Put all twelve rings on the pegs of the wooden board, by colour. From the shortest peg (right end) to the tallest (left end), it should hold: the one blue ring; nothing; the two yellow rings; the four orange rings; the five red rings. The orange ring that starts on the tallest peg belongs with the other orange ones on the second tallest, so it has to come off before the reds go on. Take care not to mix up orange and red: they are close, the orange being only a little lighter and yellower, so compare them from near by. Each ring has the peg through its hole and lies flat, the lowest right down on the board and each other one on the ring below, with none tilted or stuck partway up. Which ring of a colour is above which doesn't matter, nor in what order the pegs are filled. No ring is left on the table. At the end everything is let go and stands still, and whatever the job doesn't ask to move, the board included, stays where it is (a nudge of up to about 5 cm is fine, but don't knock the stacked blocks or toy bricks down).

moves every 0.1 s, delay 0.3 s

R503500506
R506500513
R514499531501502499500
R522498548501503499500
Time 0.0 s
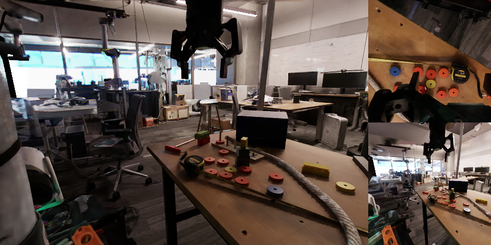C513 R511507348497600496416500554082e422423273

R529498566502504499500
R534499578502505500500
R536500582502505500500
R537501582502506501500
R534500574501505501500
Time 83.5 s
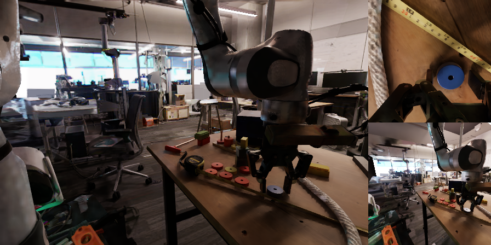C513 R555572349500600500400500507046e476429310

R500500500500500500465
R500500500500500500465
hold
hold
hold
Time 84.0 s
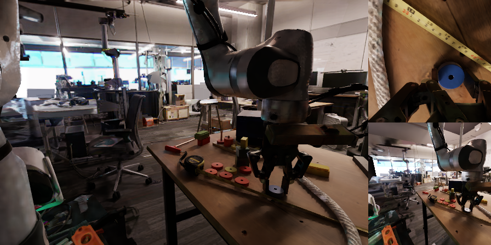C513 R555572349500600500400500507035e476429310

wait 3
R496485500
R493469500
R495443518500504500490
R496420534500507501490
R500413559499513501490
R503417577499516501490
R505441586498518501490
R508465588497519501490
R510489577497519502490
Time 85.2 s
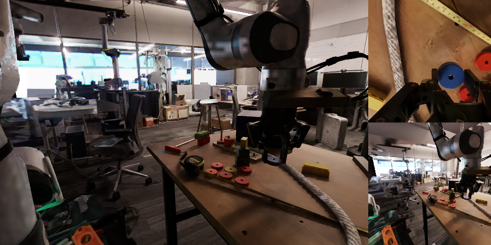C513 R557553360501600502401500512035e470426309

R513504567496518502490
R514521549495514502490
R513530535495512501490
R511541519494508501490
R509547509495506500490
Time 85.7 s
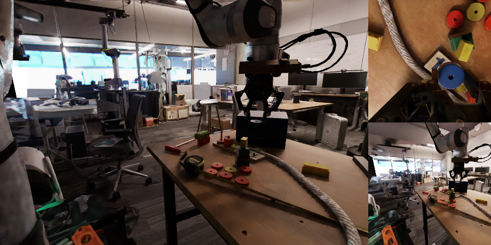C513 R557540392500600505405499530035e471429316

R508548503495505498490
R507547501496504497490
R505538500496503497490
R504530499497503497490
R504518498497502497490
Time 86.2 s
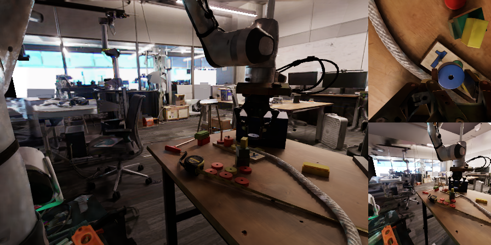C513 R559555399497600503407497537035e480436325

R504509498497502497490
R503503497497502497490
R503500497497502497490
R503500497497502497490
R503500497496502497490
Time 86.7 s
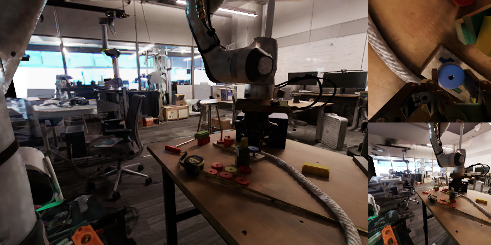C513 R559565400497600503407497537035e484441328

R503500497496502497490
R502500498497502498490
hold
hold
R501500498
hold
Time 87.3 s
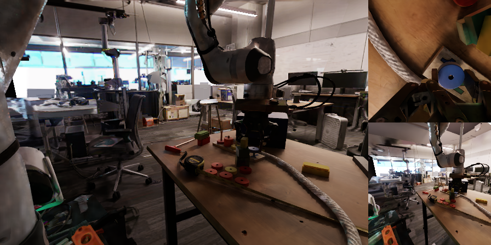C513 R559565399499600501408499538035e483441328

hold
hold
hold
hold
R500500501
